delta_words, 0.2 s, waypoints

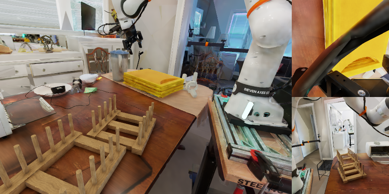R -56 112 981, 30 90 32, 61 -44 66, 88. Camera 420, 3 41 91, 100 -7 0

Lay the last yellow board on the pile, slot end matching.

R left 1 up 1 away 1 tipaway 0 open 1
